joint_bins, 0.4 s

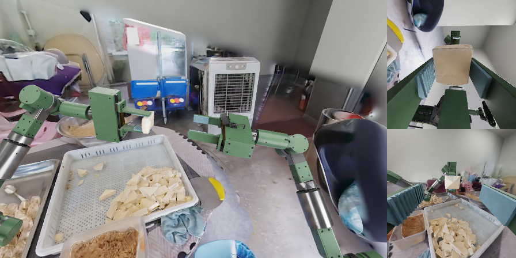R joints 143 -84 -105 -84 96 66 -45, 585 -5 325, 12 99 10, 99 -12 0, 86. L joints -139 -71 112 -94 -110 77 -45, 604 139 324, -11 -99 -10, -1 -10 99, 48. Torso joints 505. Base. Camera 133 -2 581, 86 1 -51, 2 -100 2

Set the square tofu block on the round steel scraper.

134 112 119 145 120 117 122 255 128 128 128 128 128 128 127 135 128 128 128 127
